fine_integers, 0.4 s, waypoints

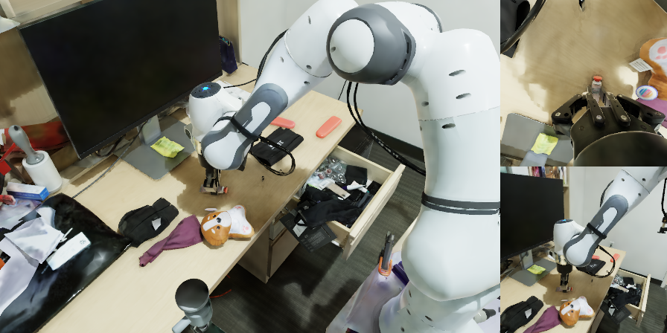R 605 10 13, 0 0 -100, -59 81 0, 24. Camera 44 445 830, 48 -50 -72, -72 -69 0
60537,953,1297,-9744,29818,-10,2388

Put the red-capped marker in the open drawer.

60343,1000,6985,-9745,29822,-6,41
